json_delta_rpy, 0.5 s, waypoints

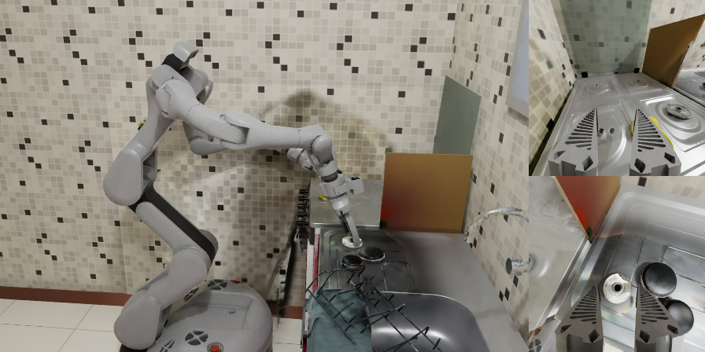R 645 -204 32, 35 12 -93, 35 -94 1, 85. L 595 287 77, 88 -24 -41, -27 -96 0, 84. Base. Camera 537 -1796 825, -12 93 -34, 99 13 0

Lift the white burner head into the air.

{"right": {"position": {"x": -0.3, "y": 0.2, "z": -18.2}}, "left": {"position": {"x": 0.0, "y": 0.0, "z": 0.1}, "rotation": {"roll": 0.1, "pitch": 0.0, "yaw": 0.0}, "grip": 0.71}, "base": {"forward": -0.2, "left": -0.2, "turn_left": 0.0}}
